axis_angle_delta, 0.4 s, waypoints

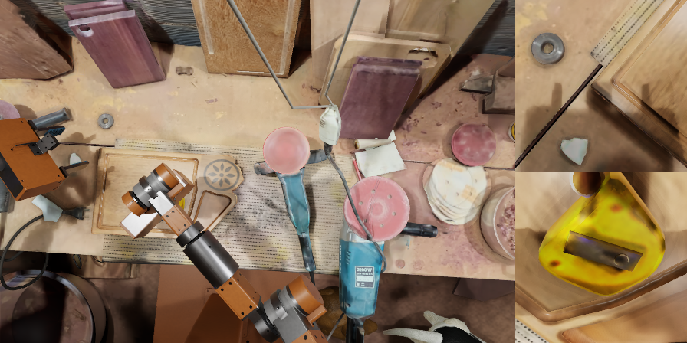R 408 118 64, 2 0 -100, 77 -64 1, 87. L 515 336 158, 34 -40 -85, -76 -64 0, 88. Camera 402 -95 1043, 10 1 -99, 7 -100 0

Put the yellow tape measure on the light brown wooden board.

right position: -0.6 -1.4 6.2; rotation: 0.80 -0.60 0.02 10.5; gripper: 8.8
left position: 0.0 -0.3 0.0; rotation: -0.33 -0.89 0.33 0.2; gripper: 8.8
